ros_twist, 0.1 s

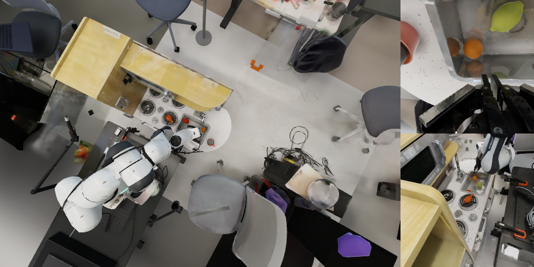R 600 -272 57, 43 -17 -89, 8 99 -15, 10. Camera 492 -351 1275, 7 4 -100, 49 -87 0

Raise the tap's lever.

twist: {linear: {x: 0.022, y: -0.010, z: -0.056}, angular: {x: 0.02, y: 0.00, z: 0.02}}
gripper: {position: 0.010}
